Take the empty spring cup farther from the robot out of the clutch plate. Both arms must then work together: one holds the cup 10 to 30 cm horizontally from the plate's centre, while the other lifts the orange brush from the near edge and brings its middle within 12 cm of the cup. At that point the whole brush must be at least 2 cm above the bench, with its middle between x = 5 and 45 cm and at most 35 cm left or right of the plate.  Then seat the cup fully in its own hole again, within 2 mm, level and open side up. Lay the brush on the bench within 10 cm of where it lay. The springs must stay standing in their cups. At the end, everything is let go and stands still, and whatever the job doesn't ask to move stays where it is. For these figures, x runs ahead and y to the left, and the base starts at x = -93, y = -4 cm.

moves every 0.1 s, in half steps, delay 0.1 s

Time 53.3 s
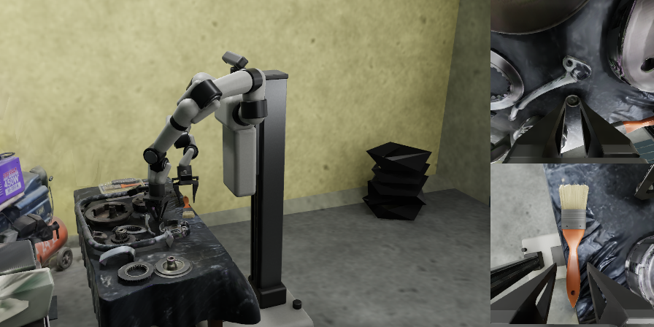C520 R446703692508591458401501483050e430649789 L424702658499600499531501595023e470587647

R496504501500500500495 L499490502
R496502501500500500495 L500480500
R496504501500500500491 L497464503
R499504502501500498491 L495454507
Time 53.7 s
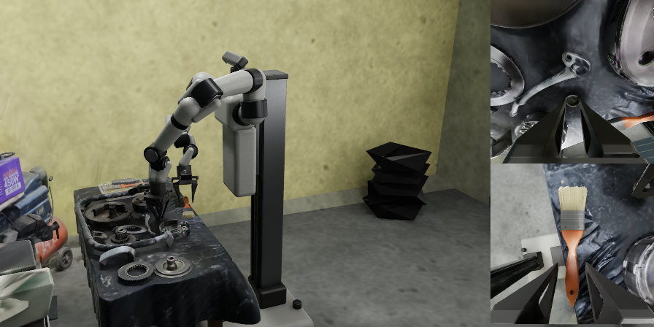C520 R446702692507590458401500483042e430648789 L425699657500600498531502595023e472584647

R499506502500502500491 L496448511
R499506502500502500491 L496452511
R497504501502500501491e494492500 L498458510
R499504502501500498491e494492498 L498476510
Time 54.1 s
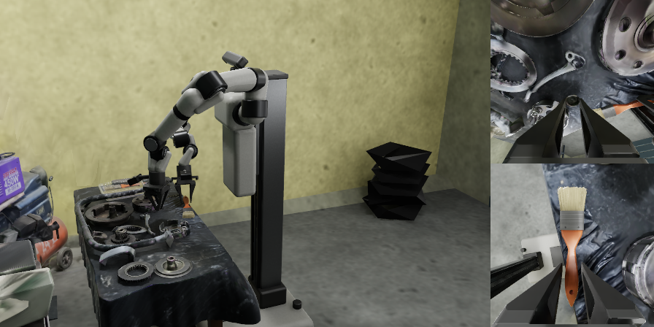C520 R446702692508591458401501483027e430648789 L425690658499600497532503595023e475579648

R496504501500500500491 L498480510
R498502499500500500491 L500480513
R500502500500500500491 L500478511
R500502500500500500495 L498482510
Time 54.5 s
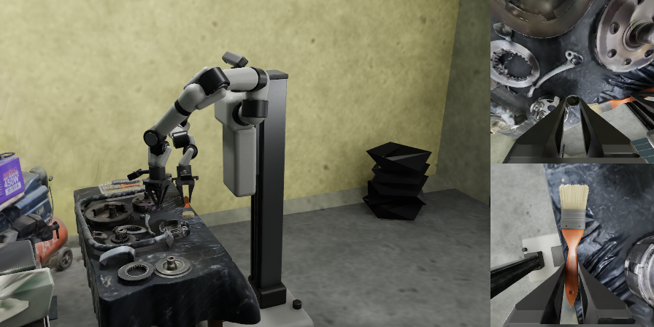C520 R446703692508591458401501483020e429647789 L425686659499600497532503595023e477576649

R500502500500500500495 L498484510
R500502500500500500495 L498484512
R498502499500500500505 L500484513
L500488511
